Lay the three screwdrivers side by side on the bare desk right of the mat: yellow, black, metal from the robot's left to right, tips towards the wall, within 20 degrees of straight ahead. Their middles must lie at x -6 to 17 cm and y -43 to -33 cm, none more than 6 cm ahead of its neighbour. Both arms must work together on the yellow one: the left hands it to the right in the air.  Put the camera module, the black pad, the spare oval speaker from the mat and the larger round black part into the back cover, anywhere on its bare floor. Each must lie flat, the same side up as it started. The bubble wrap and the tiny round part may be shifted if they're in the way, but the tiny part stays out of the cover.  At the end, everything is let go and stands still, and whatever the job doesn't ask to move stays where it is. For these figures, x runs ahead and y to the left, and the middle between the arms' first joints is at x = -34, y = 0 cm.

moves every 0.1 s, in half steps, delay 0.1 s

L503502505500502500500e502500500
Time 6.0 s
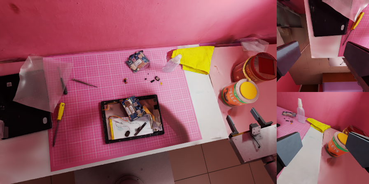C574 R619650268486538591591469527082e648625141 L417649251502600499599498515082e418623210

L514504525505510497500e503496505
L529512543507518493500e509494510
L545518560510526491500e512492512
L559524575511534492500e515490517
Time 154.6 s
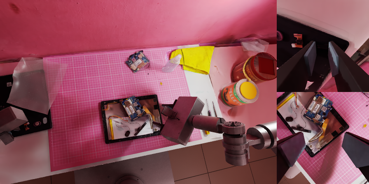C574 R549670268463591521551500586069e639609252 L416687257499600500415499447025e388614201

hold
hold
hold
L500494500
L498490500
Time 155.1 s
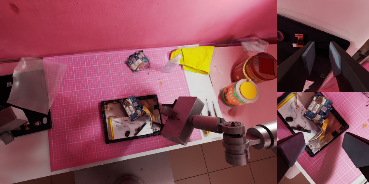C574 R549670268463591521551500586069e639609252 L416686257500600500415500447025e388614201

L496490499
L496490499
L498480502500498500540
L500474502500498500540
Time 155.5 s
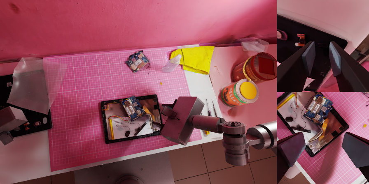C574 R549670268463591521551500586069e639609252 L416684257500600500416500446041e388613201

L500480502500500500529
L500480500500500500509
L500474500
L500482502
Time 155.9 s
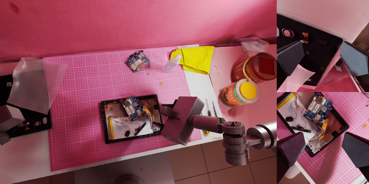C574 R549670268463591521551500586069e639609252 L416680257500600500416500446069e387612202

L500482502
L498474500
L500480500
L500480500
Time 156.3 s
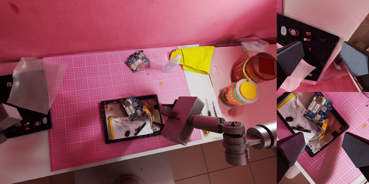C574 R549670268463591521551500586069e639609252 L416675257500600500416500446069e386610203

L500474500
L500480502
L500482502
L500476500
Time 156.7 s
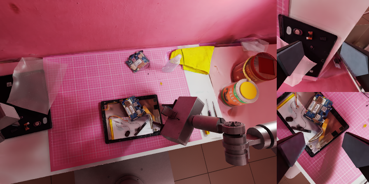C574 R549670268463591521551500586069e639609252 L416670257500600500416500446069e385608203

L500480502
L500492502
hold
hold
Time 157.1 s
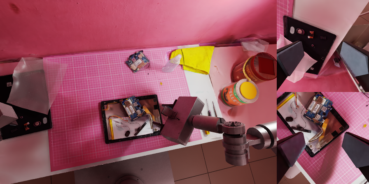C574 R549670268463591521551500586069e639609252 L416668257500600500416500446069e385607204

hold
hold
hold
hold
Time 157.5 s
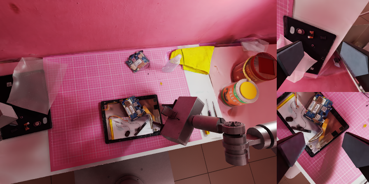C574 R549670268463591521551500586069e639609252 L416668257500600500416500446069e385607204

hold
hold
hold
hold
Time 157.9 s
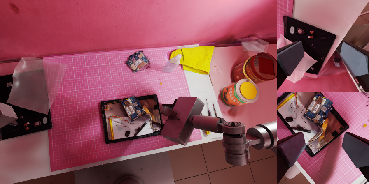C574 R549670268463591521551500586069e639609252 L416668257500600500416500446069e385607204

hold
hold
hold
hold
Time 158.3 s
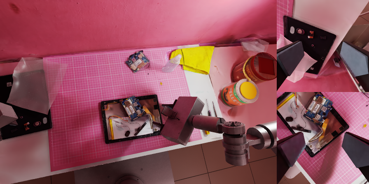C574 R549670268463591521551500586069e639609252 L416668257500600500416500446069e385607204

done
